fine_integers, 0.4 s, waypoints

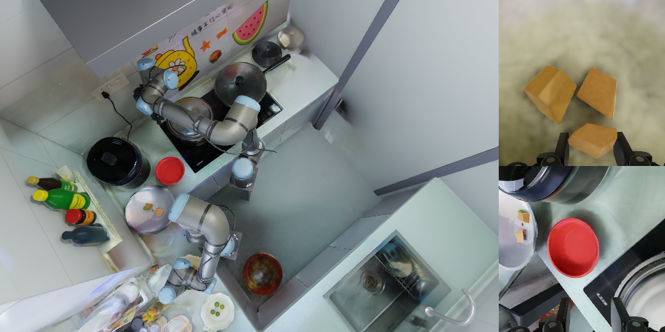R 483 -332 349, -6 47 -88, 11 -87 -47, 40. L 145 443 35, -10 -12 -99, -97 -20 13, 42. Camera -124 130 1582, 6 -26 -96, -97 -24 0
48311,-33233,34917,-26438,-1676,454,3965,14492,44268,3494,23136,-18792,-48,4226

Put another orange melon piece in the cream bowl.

48288,-33247,34977,-26418,-1658,431,4026,14422,44202,3543,23188,-18717,-45,4945
